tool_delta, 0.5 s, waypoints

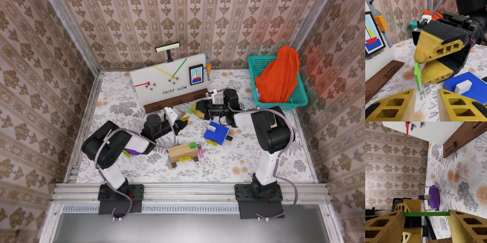R 37 817 525, -97 21 16, 22 97 10, 45. L -8 811 488, 79 14 59, 60 -4 -80, 21. Camera 949, -2 87 49, 100 3 0

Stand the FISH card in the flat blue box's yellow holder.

R490488494504498501490 L504499501500501500499
